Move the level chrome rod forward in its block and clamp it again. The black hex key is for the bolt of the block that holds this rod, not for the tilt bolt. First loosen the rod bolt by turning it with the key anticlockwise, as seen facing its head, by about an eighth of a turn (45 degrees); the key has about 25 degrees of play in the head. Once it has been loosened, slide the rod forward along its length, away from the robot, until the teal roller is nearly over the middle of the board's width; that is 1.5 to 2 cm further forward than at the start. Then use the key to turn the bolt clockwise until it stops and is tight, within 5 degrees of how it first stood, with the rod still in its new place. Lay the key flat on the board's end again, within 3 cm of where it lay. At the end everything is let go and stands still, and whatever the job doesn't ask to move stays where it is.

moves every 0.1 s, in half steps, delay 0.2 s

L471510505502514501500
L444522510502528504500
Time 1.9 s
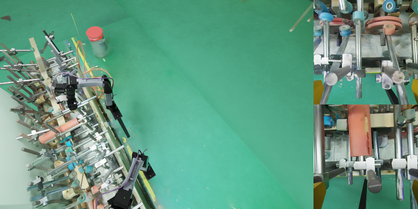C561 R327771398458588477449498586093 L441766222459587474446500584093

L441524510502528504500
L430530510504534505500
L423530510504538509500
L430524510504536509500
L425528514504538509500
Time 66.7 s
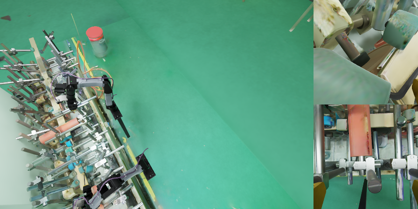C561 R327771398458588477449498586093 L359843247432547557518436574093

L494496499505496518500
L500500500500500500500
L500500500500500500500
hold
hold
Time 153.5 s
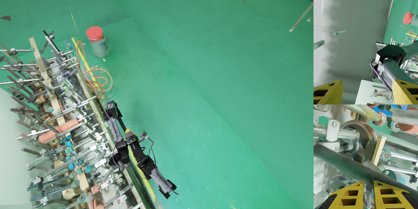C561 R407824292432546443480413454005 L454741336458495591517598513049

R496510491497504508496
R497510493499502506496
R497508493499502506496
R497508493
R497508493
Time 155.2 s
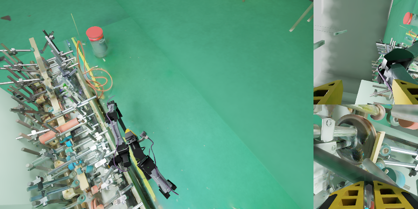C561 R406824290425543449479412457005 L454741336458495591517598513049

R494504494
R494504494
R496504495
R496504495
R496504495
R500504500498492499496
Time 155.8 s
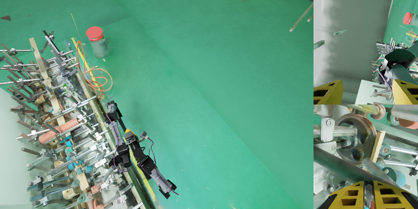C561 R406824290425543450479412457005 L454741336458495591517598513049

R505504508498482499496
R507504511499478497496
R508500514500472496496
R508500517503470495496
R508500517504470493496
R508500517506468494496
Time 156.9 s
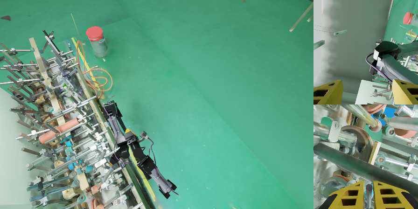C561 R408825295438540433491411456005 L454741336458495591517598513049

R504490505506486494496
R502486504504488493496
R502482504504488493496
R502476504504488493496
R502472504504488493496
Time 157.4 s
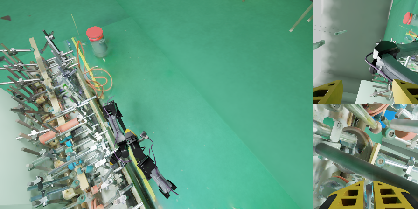C561 R408825295439540432492411455005 L454741336458495591517598513049

R502464504504488493496
R502458504503488495496
R502460504501490494496
R502460504500490496496
R503460502500492496496
R503460502499492497496
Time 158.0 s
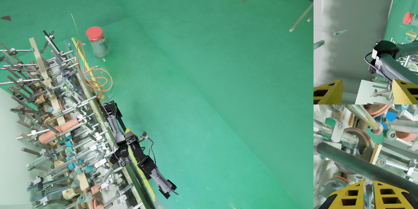C561 R408825295441542432492412453005 L454741336458495591517598513049

R502460501499492497496
R502460501499492497496
R502462501499492497496
R502464501497494501496
R503472499494496501496
R503484499
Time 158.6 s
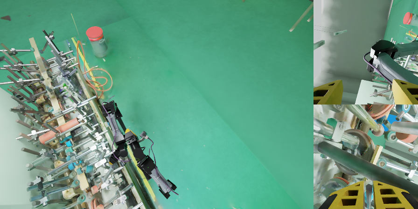C561 R408822296444545431492414450005 L454741336458495591517598513049

R516508501
R521526504
R518526504
R516520501
R516518501
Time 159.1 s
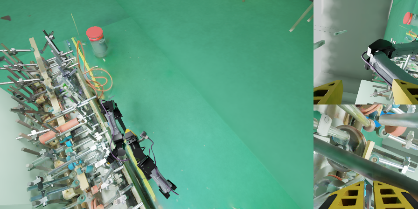C561 R405817295442542430492412454005 L454741336458495591517598513049

R512516500
R507518500
R503516499
R503516499
R503516499
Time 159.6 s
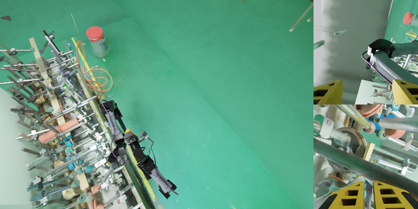C561 R407817295443542429492412454005 L454741336458495591517598513049

R501512498
R501506498
R500502500
hold
hold
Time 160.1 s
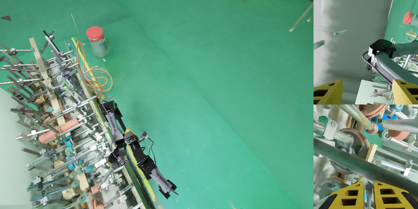C561 R407819295444543430492412453005 L454741336458495591517598513049

R508484514499492502496 L494506499502500485476
R516468527497484501496 L486512496503498469476
R529444544494474501496 L483514497505498458487
R538402548484466499496 L492522505508504450500
R538388538481466497496 L498530511505510451500
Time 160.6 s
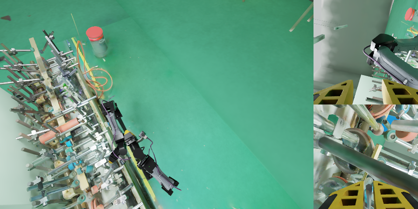C561 R408823300446545429495414449005 L450740333451495587521596517026

R538382533476466497496 L495536508504508448500
R537390535475464498496 L490534505504504448500
R533408537480466502496 L493532507505506451500
R536406541478464501496 L494534506506506449500
R537398542474462500496 L492534502508504446500
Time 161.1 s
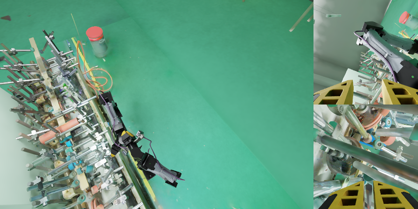C561 R415810310463540416504411455005 L448742334451502587541589521026

R532406539475466498496 L493532503508504450500
R536400541473466497496 L495532504509506449500
R539398543471464498496 L495534504508506446500
R534412540473468497496 L496530502508504450500
R533408545472466496496 L496532502510504447500
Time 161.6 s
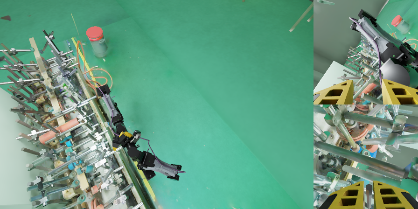C561 R420800319480532407511407465005 L444744332450508586559576527026

R536404548469464497496 L496534502512504444500
R531416545472468496496 L496532500512504451500
R534408547468466494496 L496534500511504448500
R536406551467464493496 L496534500513504445500
R531418545470468495496 L499530502512504451500
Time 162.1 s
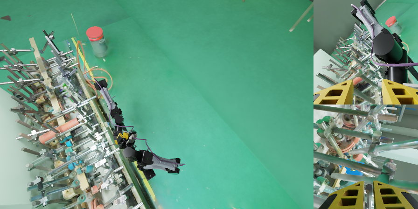C561 R425790328498522402514403478005 L441746331450514585573561533026

R534410552467466493496 L497530501514502447500
R533406556465464492496 L498532499515502446500
R527418550469470493496 L501526498515502453500
R530410557466468490496 L499528497516502451500
R533408561464466489496 L501528498519502448500
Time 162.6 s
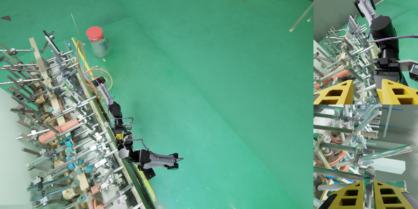C561 R430781337517509402513401493005 L437749330451519585583541539026

R527424555470470491496 L504524500514502455500
R527416559467468489496 L503526499515502453500
R527416559467468489496 L504524500516502456500
R523426554470472491496 L504522500516502460500
R519426552471474489496 L506522501516502460500
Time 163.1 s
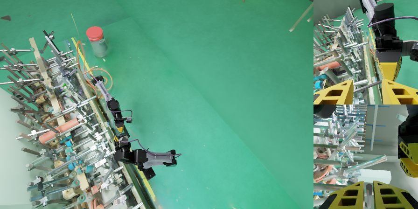C561 R435772345533497406507400506005 L434751328452523585587523544026

R517432548473476490496 L506518501515502462500
R515438547475478491496 L507516500513502464500
R513440543475480491496 L508516503515502465500
R509444539476484492496 L510518504514504466500
R505446536479486492496 L512516503513504468500
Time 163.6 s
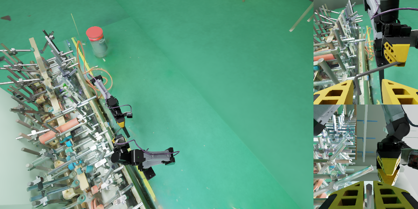C561 R439766351544488411501401514005 L432753327453525584588509547026

R505448534479488492496 L511516502513504468500
R501452529481490493496 L510516504515502469500
R500458523483492494496 L510516504516502467500
R496462521484494495496 L510516504517502466500
R494462520484496495496 L507518500516502463500
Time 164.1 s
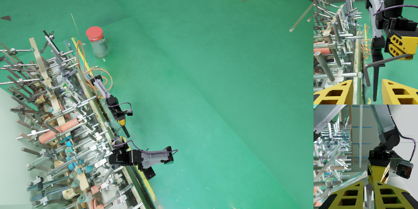C561 R441764354549484414498402517005 L431754326454527584588499548026

R494462520484496495496 L510514504515504469500
R494462520484496495496 L515510507513504475500
R495466516486496496496 L520506510512506481500
R498478511489498498496 L520506510511506483500
R501492503 L520506510510506485500
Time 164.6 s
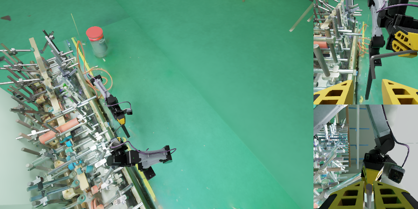C561 R440760356550479416496403522005 L429756325454528584586489550026

L520506510510506485500
L516506508509504486500
R501504498 L513504506506504490500
R501504498 L510504504503502492500
R501504498 L504502500
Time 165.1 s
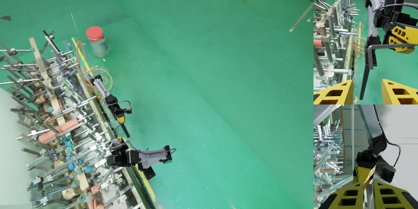C561 R440758357550476417495403525005 L431756326458527586586483548026

R501504498 L500500500
R501504498
R501504498 L496498500
R501504498 L496498500
R499504497
